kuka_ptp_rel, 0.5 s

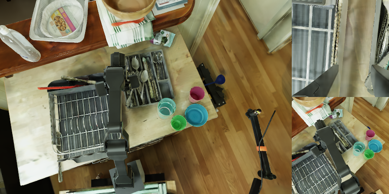R joints -17 115 113 -80 -8 -13, 401 -100 169, 17 10 -98, -6 -99 -11, 24. Camera 62 -118 1086, 27 -10 -96, -33 -94 0

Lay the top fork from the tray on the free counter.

PTP_REL {A1 -0.91, A2 0.43, A3 0.13, A4 0.15, A5 -0.55, A6 0.48}
GRIP(23.4)
